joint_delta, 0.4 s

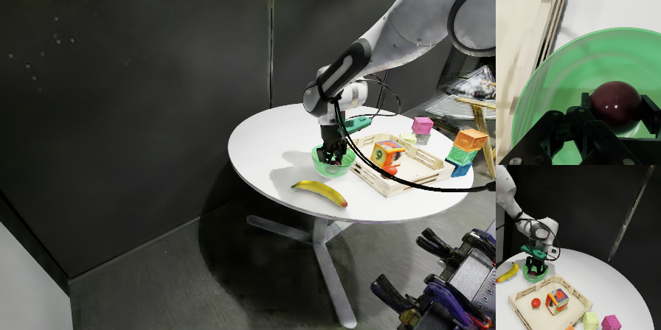R joints 6 52 -20 -89 17 122 -19, 616 -124 34, -25 1 -97, 0 100 1, 53. Camera 198 525 542, 69 -46 -56, -57 -82 -4

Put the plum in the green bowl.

R502502496505493491502480
